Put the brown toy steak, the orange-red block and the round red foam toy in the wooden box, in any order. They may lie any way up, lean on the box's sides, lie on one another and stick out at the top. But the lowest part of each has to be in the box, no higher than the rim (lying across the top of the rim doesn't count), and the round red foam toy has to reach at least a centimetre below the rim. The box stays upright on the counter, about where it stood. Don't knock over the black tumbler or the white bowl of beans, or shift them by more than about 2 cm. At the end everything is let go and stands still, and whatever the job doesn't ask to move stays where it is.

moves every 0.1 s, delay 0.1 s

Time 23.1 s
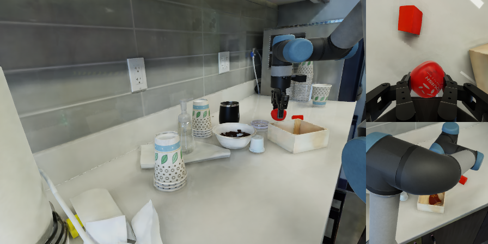C519 R597566463500600499493499400044

R501481502
R501477503
R501478502
R501478503
R501478502
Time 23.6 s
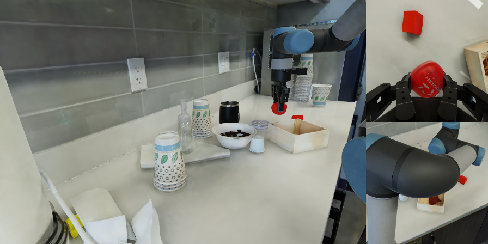C519 R597560463500600499493499400044

R501481502
R501487502
R501493502
R501494503
R501495502
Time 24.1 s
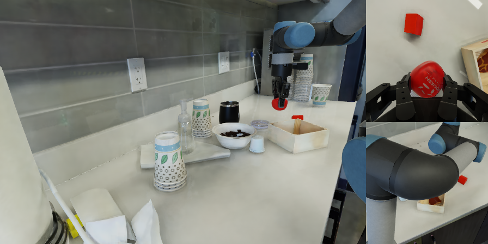C519 R597556463500600500493500400044

R501496502
R500498501
hold
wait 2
R502498491500498500490
R505496467500491500490
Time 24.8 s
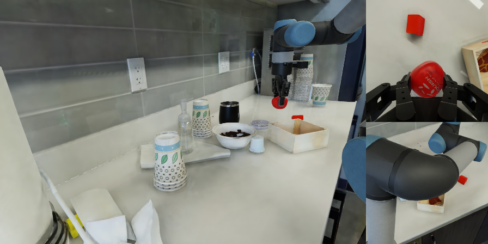C519 R598555463500600500493500400044

R509494436500483500490
R510497413500476500490
R509502406500474500490
R506508415500476500490
R503509440500484500490
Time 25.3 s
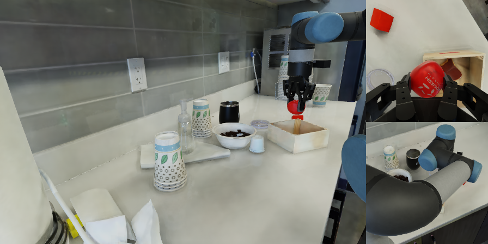C519 R601554429500600501526501404044

R501506471499493500490
R500503492
R500502499
R500502499
R500502499
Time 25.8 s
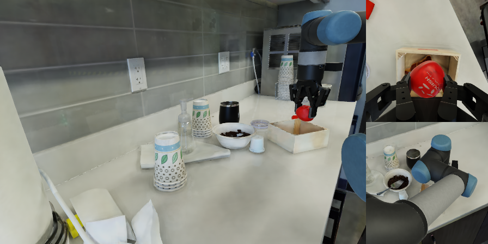C519 R601555422500600500532500405044

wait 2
R500507500
R500513500
R500518500
R500518499
R500518499
R500513499
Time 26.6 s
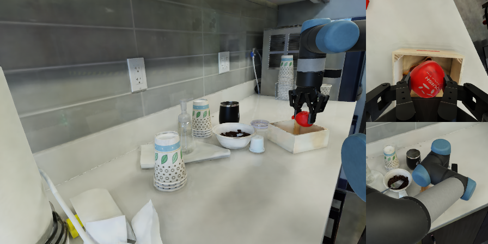C519 R601562422500600500532500405044

R500513499
R500514499
R500518499
R500517499
R500516499
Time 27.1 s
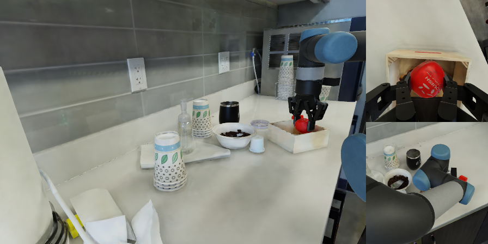C519 R601568422500600500532500405044

R500513499
R500507499500500500520
R500502499500500500520
R500499500500500500520
R500498500500500500513
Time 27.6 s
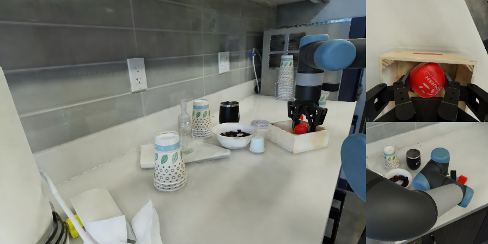C519 R601571422500600500532500405064

R500492500
R500486500
R500482501
R500481501
R500481502
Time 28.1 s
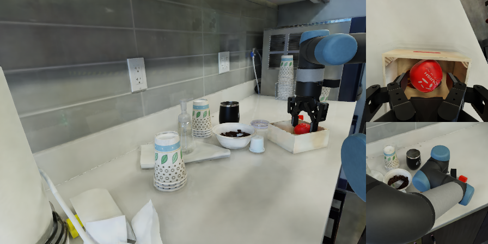C519 R601567421500600499532499405064

R500480502
R500481502
R500486501
R500492502
R500496502
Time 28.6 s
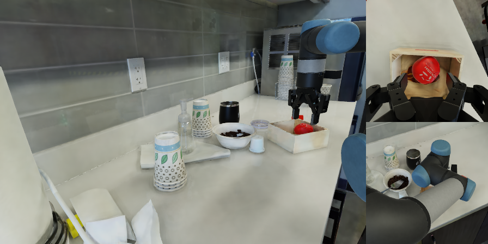C519 R601561421500600499532499405064

R500497502
R500498501
R500498501
R500498501
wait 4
R501499502500498500500
R503499508500495500500
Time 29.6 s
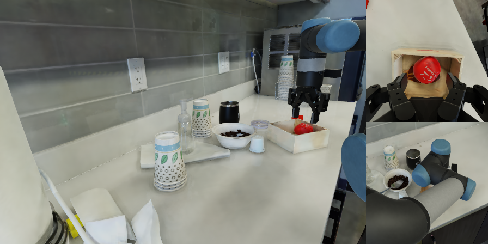C519 R601560422500600500533500405064

R506498518500489500500
R510498527500484500500
R513498535500479500500
R516499541500476500500
R518500545499473500500
